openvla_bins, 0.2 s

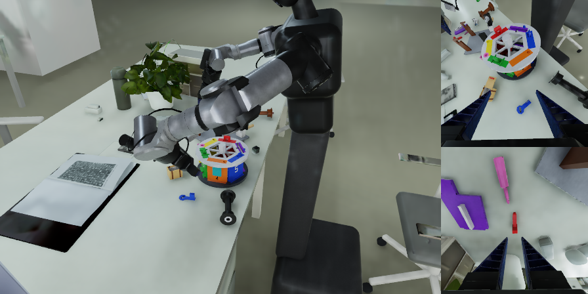R -105 -214 1766, -24 76 60, -34 51 -79, 32. L -103 62 1201, 44 27 86, 66 55 -51, 102. Camera 834, 0 -84 -54

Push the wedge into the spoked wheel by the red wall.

128 128 129 128 128 128 78 128 128 128 128 128 128 255
